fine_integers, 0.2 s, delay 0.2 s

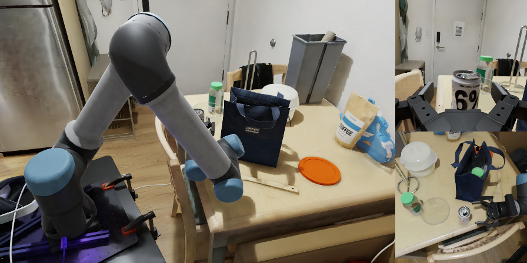R 526 106 136, 53 84 4, 84 -54 9, 85. Camera 55 -607 675, 46 68 -57, 84 -55 2
52640,10586,13552,-15594,-9511,-16975,8499

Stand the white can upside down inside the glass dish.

53581,10443,6436,-17770,-9615,-15040,8500
